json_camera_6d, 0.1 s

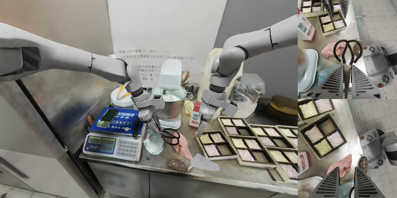R 257 166 610, -7 85 52, -46 43 -77, 45. L 51 168 635, 41 80 43, -27 56 -79, 22. Base. Camera 685, 0 -81 -58
{"right": {"position": [0.257, 0.166, 0.610], "rotation": [0.884, 0.296, -0.363, -0.462, 0.431, -0.775], "gripper": 0.045}, "left": {"position": [0.051, 0.168, 0.635], "rotation": [0.873, -0.208, -0.441, -0.265, 0.557, -0.787], "gripper": 0.022}, "base": [0.000, 0.000, 0.000]}

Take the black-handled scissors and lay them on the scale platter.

{"right": {"position": [0.263, 0.166, 0.610], "rotation": [0.878, 0.290, -0.381, -0.474, 0.418, -0.775], "gripper": 0.046}, "left": {"position": [0.010, 0.149, 0.643], "rotation": [0.894, -0.276, -0.353, -0.136, 0.583, -0.801], "gripper": 0.000}, "base": [0.000, 0.000, 0.000]}
